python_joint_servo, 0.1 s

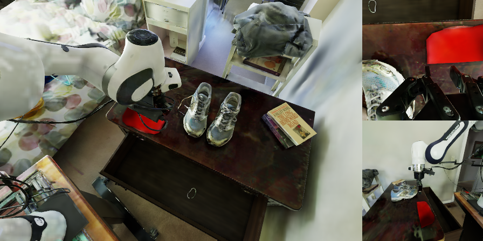R joints -26 16 25 -121 -8 136 -8, 576 -3 118, 1 2 -100, -23 97 2, 40. Camera 378 -298 709, 35 30 -89, 66 -75 1
arm.servo_j([-0.449, 0.279, 0.444, -2.117, -0.143, 2.370, -0.139])
arm.gripper.move(0.040)

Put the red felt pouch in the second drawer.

arm.servo_j([-0.427, 0.311, 0.422, -2.101, -0.181, 2.370, -0.107])
